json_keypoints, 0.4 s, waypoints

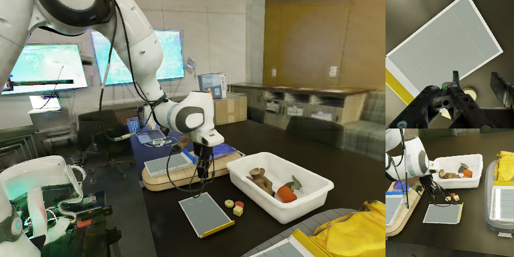R 572 159 127, -1 1 -100, 58 81 1, 45. Camera 299 -452 546, 34 89 -29, 92 -38 -7
{"arm": {"points": [572.7, 157.1, 246.8, 552.7, 132.0, 126.7, 590.7, 185.3, 127.1]}}

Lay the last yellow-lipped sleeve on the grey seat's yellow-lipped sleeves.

{"arm": {"points": [551.8, 26.4, 223.4, 545.5, -6.3, 103.6, 557.0, 58.2, 103.3]}}
